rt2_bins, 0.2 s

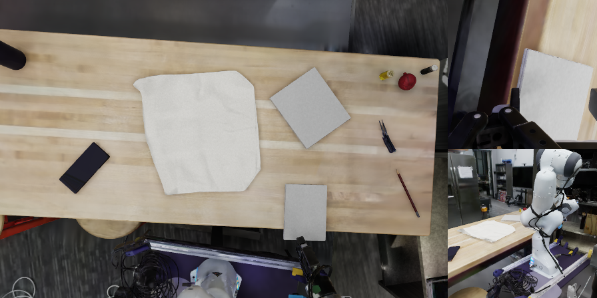R 192 -243 48, 66 30 -68, 64 25 73, 65. Camera 456 54 939, 0 -3 -100, 12 -99 3

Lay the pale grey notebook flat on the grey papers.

0 128 128 128 127 128 128 66
